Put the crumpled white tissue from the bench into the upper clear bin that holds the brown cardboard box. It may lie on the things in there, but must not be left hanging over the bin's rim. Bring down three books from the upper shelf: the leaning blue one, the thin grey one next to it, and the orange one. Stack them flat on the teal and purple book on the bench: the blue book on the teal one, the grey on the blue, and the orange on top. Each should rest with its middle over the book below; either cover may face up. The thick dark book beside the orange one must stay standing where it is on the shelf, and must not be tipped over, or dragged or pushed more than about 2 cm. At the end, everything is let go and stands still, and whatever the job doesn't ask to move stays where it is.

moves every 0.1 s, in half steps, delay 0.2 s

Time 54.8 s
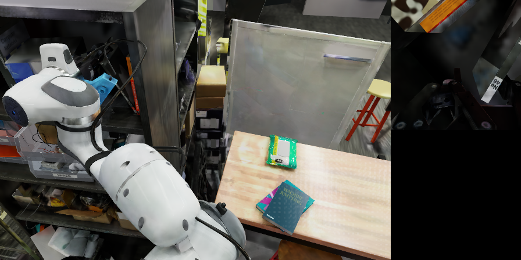C541 R433586435523508597433574509044e502613293

R527592510498496547486
R531584504498498541493
R529562496498498531492
R527544492498498521500
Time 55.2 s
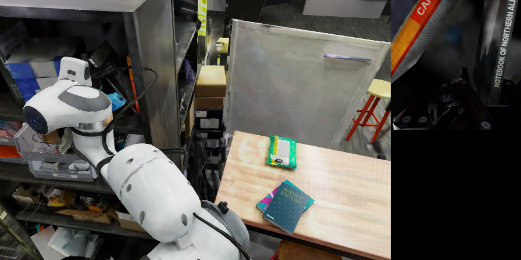C541 R433599439519513597417555509028e503613293

R523522490500498513500
R522510489500498507500
R520502490
R520500490
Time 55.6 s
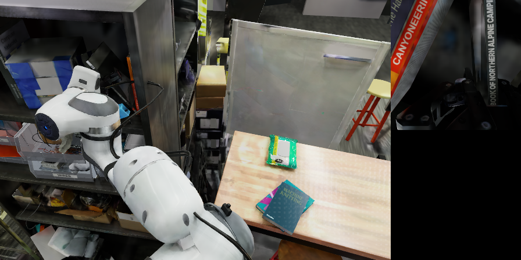C541 R434606440517516597411545508023e505613292

R518500491
R517500490
R516500491
R511500492
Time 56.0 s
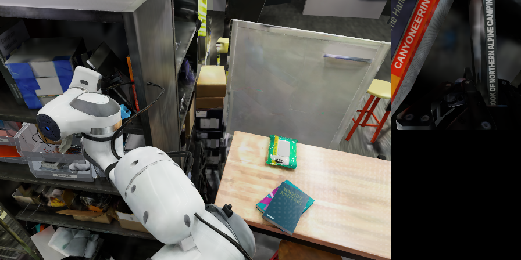C541 R435606440516516597411544508023e505613291

R505500494
hold
R496500501
R494500502
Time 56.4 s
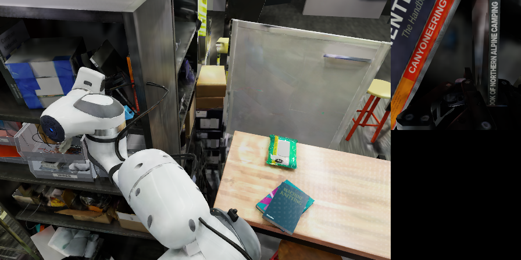C541 R437606439516515598410544508023e507613289

R494500502
R494500502
R494500502
R495500504
R495500504
R497500502
R498500504
R498500504
R498500504
R496500505500502500477
R495500504500502500477
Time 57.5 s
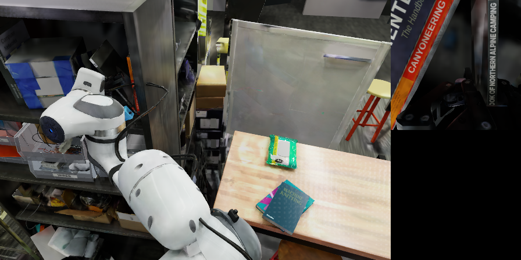C541 R437606438516516598410544507023e507613289

R494502505500502500479
R494502505499502498491
R487494500500502500490
R480486493500502500490
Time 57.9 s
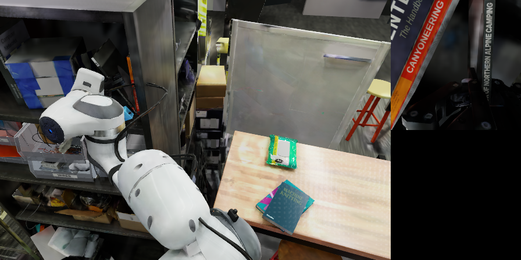C541 R437606438516515598410544507010e507613289

R472474459
R465464426
R468460371
R480458324
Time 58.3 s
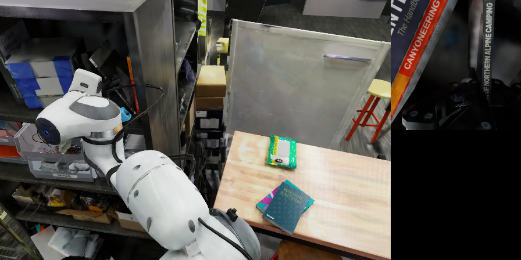C541 R435606436516515597411544508010e507613288

R495464288
R509474270
R532482270494500499490
R548488281490504497491
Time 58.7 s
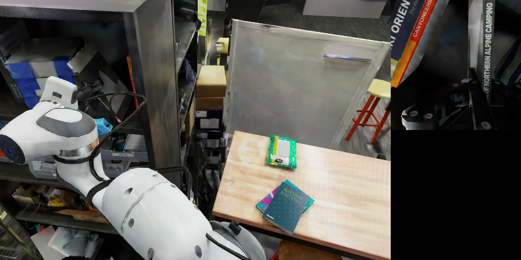C541 R427601415517514598410543509010e511613280

R577488297485508496490
R597488309479512496490
R622492333474514495490
R637496349470518497491
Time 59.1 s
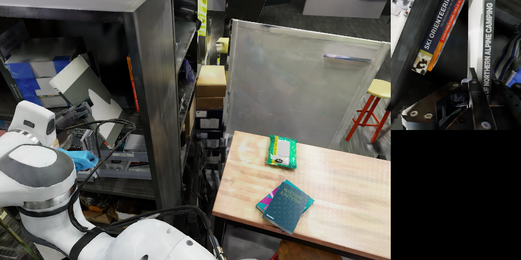C541 R433598384520519596409541511010e522616265

R649520388468520497491
R651542421466522498490
R652574468465522496491
R654598504463524498491
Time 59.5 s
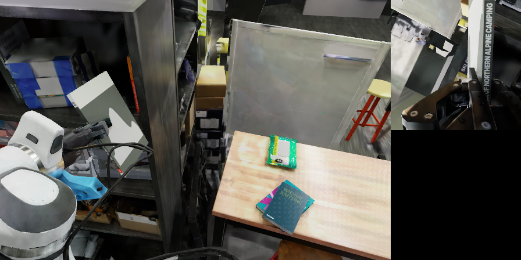C541 R453597363531532589410541516010e532622255

R656616530462526499491
R658624541462528499490
R658624541463528500490
R656622538463526500491
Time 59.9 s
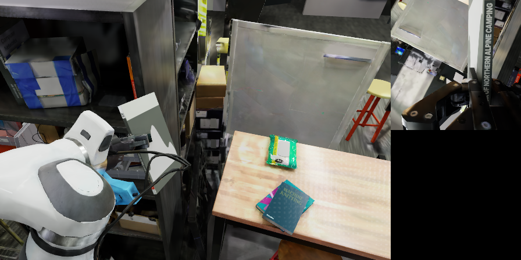C541 R476611365544548576413543523010e537625252

R655620533461526502490
R654618532462524503490
R651616531462524503491
R646614535464524505491
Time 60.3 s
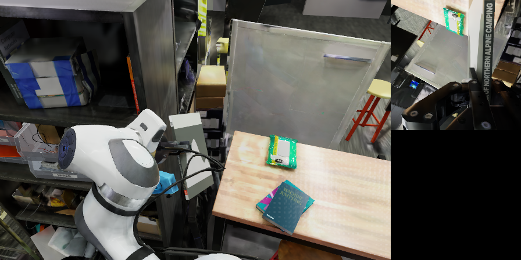C541 R502630375556561556418547532010e538626251

R641612541464524505491
R639610551464526505490
R639608558462526503490
R641604564461528502491
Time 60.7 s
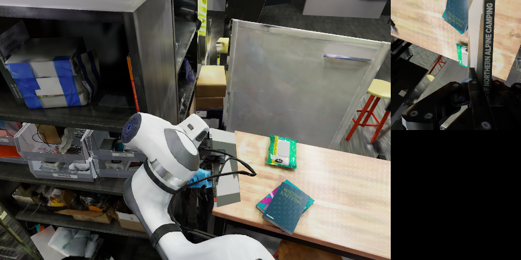C541 R527650380561571534421550537010e536625252

R643602567461528502491
R647594572462530499491
R648588576462530499490
R647586579461530502491
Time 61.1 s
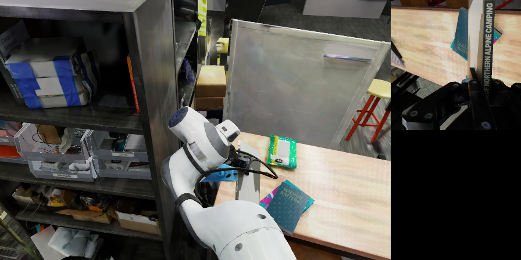C541 R549670386562578510426554540010e530619263

R636582578462528503491
R628578576464528505491
R618572574466526505491
R613570573468524504491
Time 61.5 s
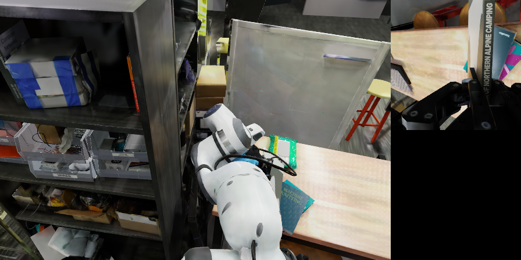C541 R572687394561578486432561542010e522614285

R610568573471522504491
R608570574471522504491
R610576573472520506491
R611584574472520506490
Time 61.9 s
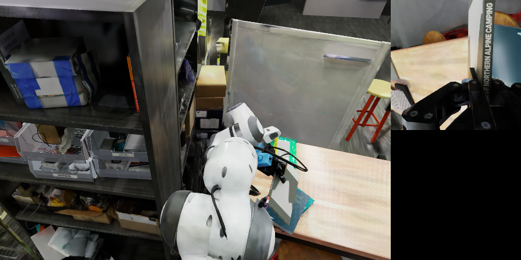C541 R589699400557575466438566542010e514618313

R599604571475516506491
R585620569479514508491
R558632564486508508491
R538634557490504510491
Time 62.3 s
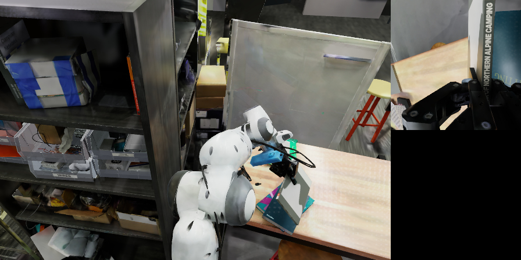C541 R605712408552570452443571541010e513633339

R520602540494500509491
R510568530498498511490
R503536520503500510491
R501518514504500512491
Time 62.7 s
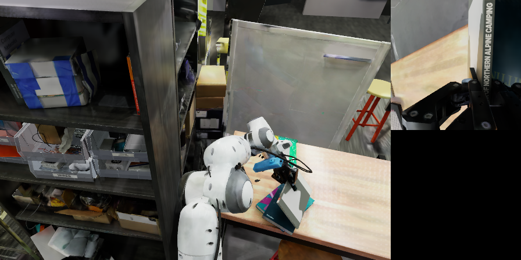C541 R611732414552566446445574538010e516648353

R500510510506500511491
R500512507504500512491
R499514506504502512491
R501516504504502512491
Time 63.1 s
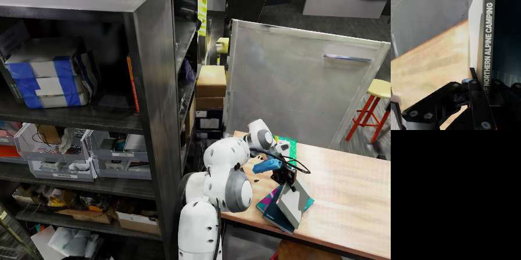C541 R612734415552566446445575537010e517651355

R490524513504502512521
R480532520503502510521
R469540528503500510528
R461548532503502510516
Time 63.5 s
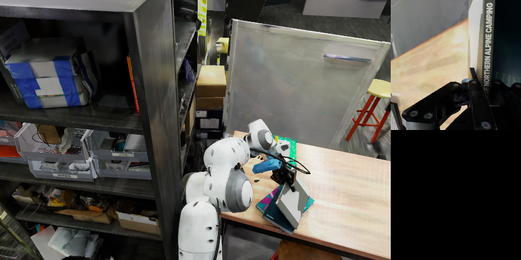C541 R611735415552566446444574537015e517651355

R457552530502504509513
R457552530502504509507
R454548529500504507512
R453544531500504507505
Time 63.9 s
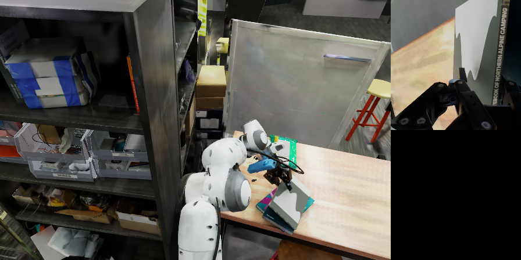C541 R607739419552567447443573537037e516653356

R445530534502506509505
R440520537502506509500
R448512534502506509500
R454510529502506509500
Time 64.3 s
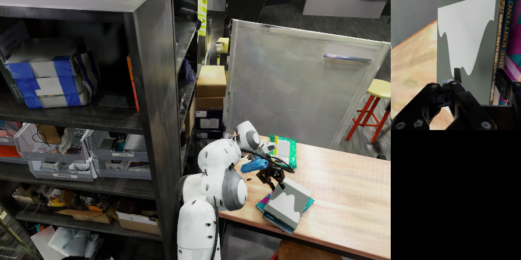C541 R599743424552567447443573537049e514657358

R469516518502504509500
R480522510500504510500
R488526504500506510500
R490526500501506512500
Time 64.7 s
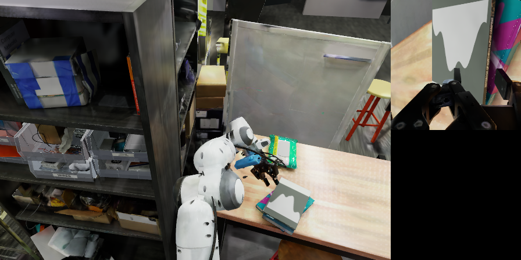C541 R594742428553567448444574537049e512659359

R493524500501506512500
R493524500501506512500
R497518500502504509500
R500514503500502507500
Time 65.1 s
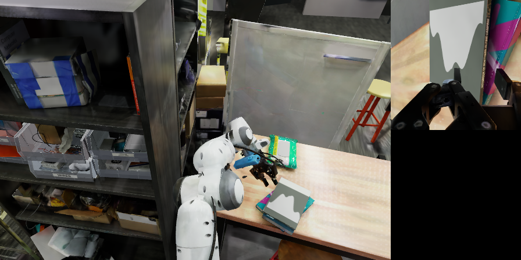C541 R593743428551567447443573538049e512660359

R500508503
hold
hold
hold
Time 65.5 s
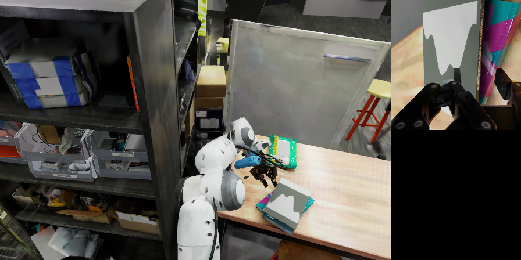C541 R593745428548569446442571540049e514661360

hold
hold
hold
hold
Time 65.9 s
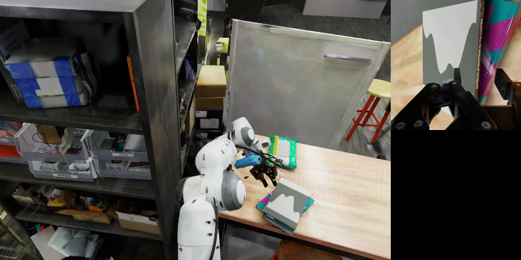C541 R593745429548569446441571539049e514661360

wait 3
R492482496
R485466494
R464422489500498500500
R446378485
R435344474505488496500
R433328461507482492500
R435336441510474490500
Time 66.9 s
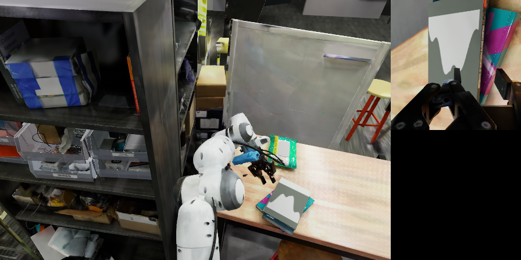C541 R590739429547570446441571539049e513659359

R435350424511472492500
R436364418514468492500
R439374419517466492500
R438378421518466491500
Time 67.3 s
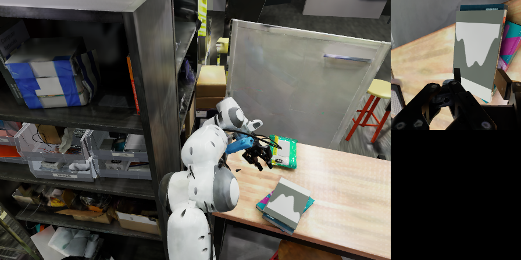C541 R580710426557569455441572535049e505639345

R435378424520464493500
R433374428521462492500
R431370429521462492500
R427362427523460490500
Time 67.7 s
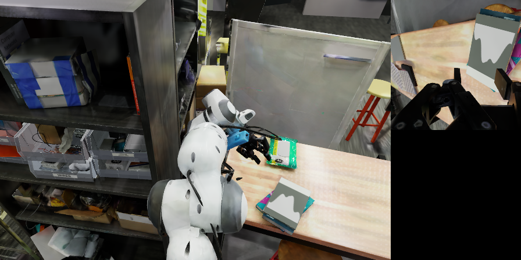C541 R572688418567568469439574530049e505622323

R427358427523460490500
R429354429524458489500
R430354430524458489500
R426356435523456488500
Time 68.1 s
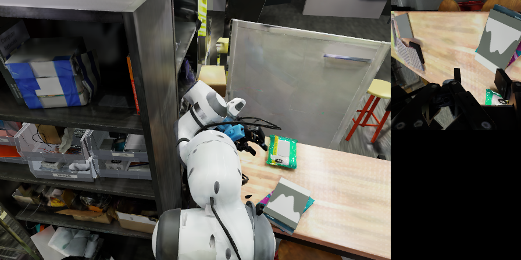C541 R562665409574566486438574524049e513614299

R424360439522456486500
R416366445522456483500
R410372450522456483500
R400380457523454480500
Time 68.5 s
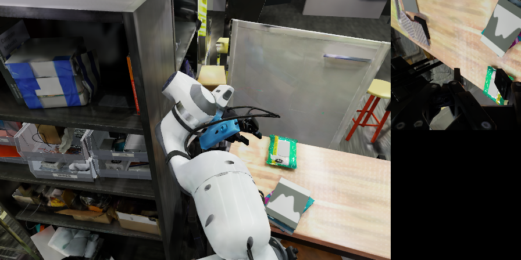C541 R551642401577564507436574520049e521614280

R396386461523454480500
R386394465524454479500
R379400469524454479500
R368408474524454479500
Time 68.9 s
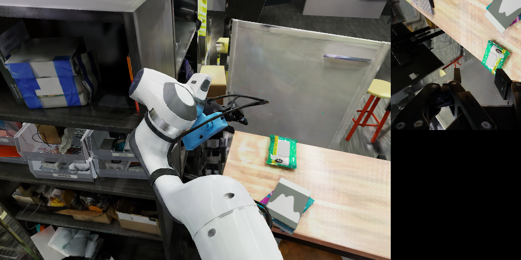C541 R535623395577557529437577514049e526616269

R360412480526454478500
R351420485529452478500
R344424490529452478500
R340428490529450478500
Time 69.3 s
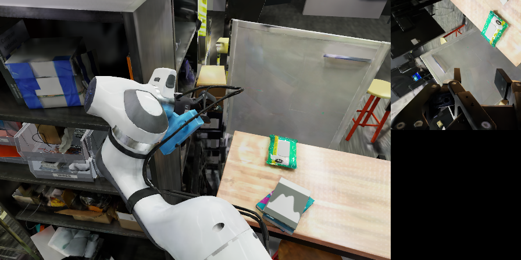C541 R514609391572548550441580509049e527617264

R338428492529452478500
R336428491529452478500
R333426491529452478500
R330426493529452478500
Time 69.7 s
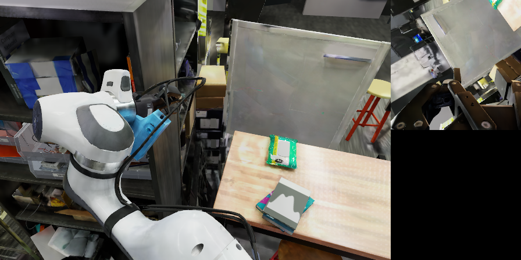C541 R490599390561535571445584506049e527618263

R325426497529452478500
R334430512526456481500
R341432525524460482500
R367438556519468486500
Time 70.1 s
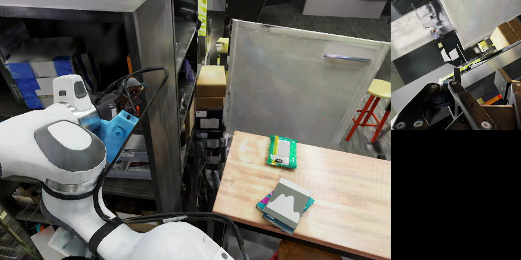C541 R466590388545521587452587504049e525617263

R387444580516474488500
R417454613513484490500
R444460638510490493500
R465466649508494494500
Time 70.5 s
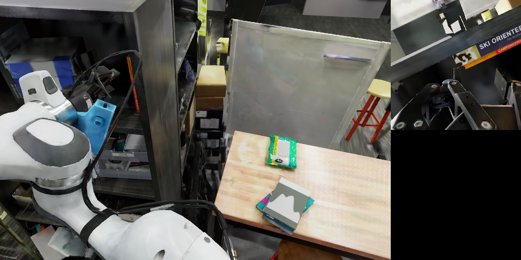C541 R449583394532512594456590504049e521615268

R475470649506494495500
R485478626506494495500
R494484602506494495500
R498490577506494495500
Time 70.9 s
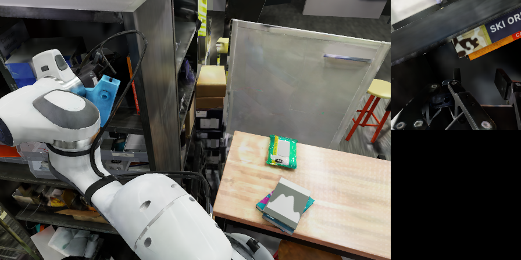C541 R447581415531511594456590504049e513613278

R500494560508494494500
R497494542508494494500
R492496533506494495500
R487496522506494495500
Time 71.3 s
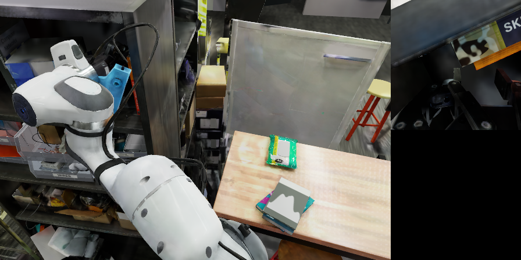C541 R449582426531511594456590504049e510613284

R483494518506494495500
R480492513506494495500
R480490510506494495500
R479490508508494497500
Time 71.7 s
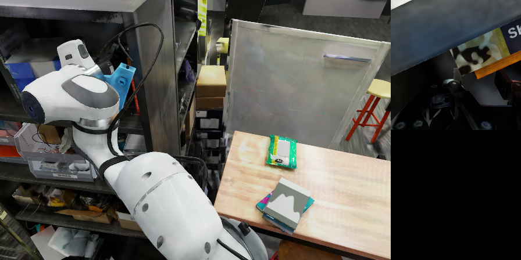C541 R451583430531511594457590504049e509613285

R479488508508494497500
R479488508508494497500
R479488508508494497500
R483492508506496498500
R489496506
R492498503
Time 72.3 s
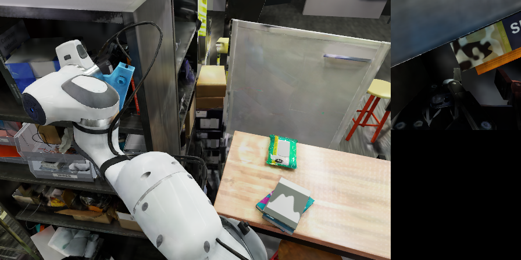C541 R450582430530509595458591504049e509613285

hold
hold
hold
hold
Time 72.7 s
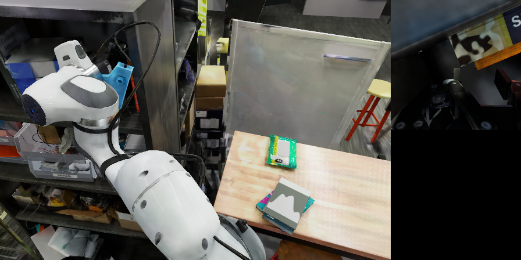C541 R449582431529507595458591505049e509613286

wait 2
R502506496
R504510495
R504516495
R504524495
R505528494
R508530494
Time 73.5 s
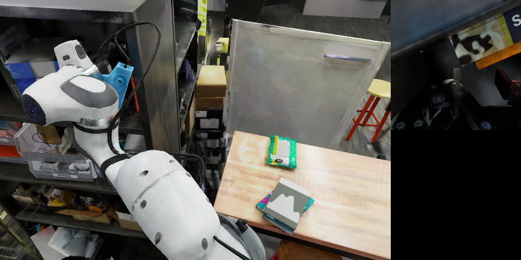C541 R449582431529507595458590506049e508613286

R511530492
R513528490
R514528489
R515526486
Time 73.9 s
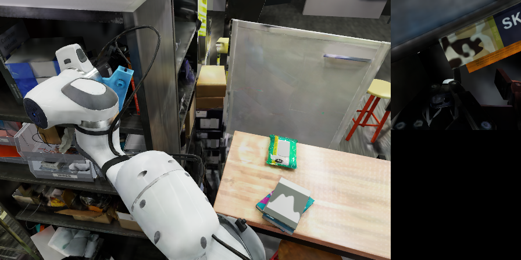C541 R448584432529507595458590506049e508613286

R515526486
R515526484
R512524483
R510526483
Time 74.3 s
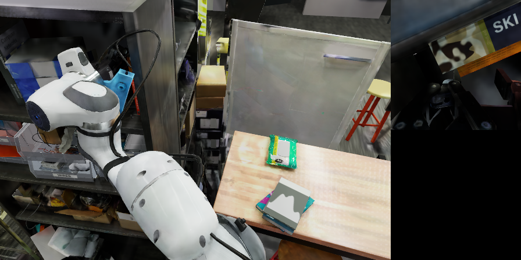C541 R448587433529507595458590506049e508613286

R501526484
R491526484
R475524486
R461524492
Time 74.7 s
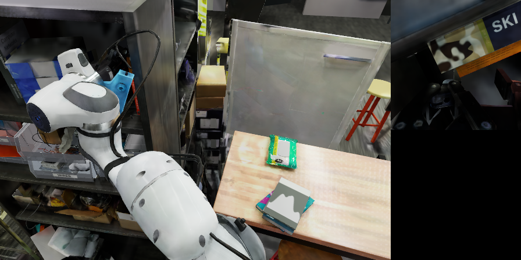C541 R448587433529506595458591507049e508613286

R456518495
R456512501
R462500506
R468486507496504501500
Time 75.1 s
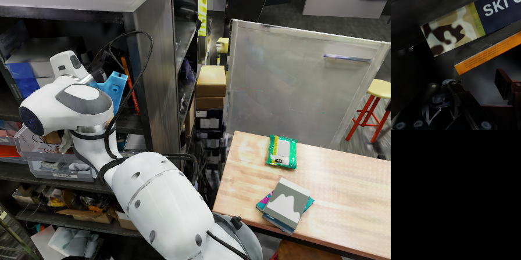C541 R443587431527505596459591507049e507613287

R478490504498500517500
R484498502497496530500
R496520501500494543500
R500538503500494550500
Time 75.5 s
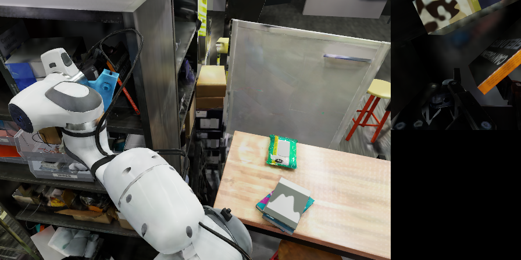C541 R438585433527505596456589508049e504613290

R509558506500494553493
R516576505498496554493
R526590505495496554484
R535598504495498554490
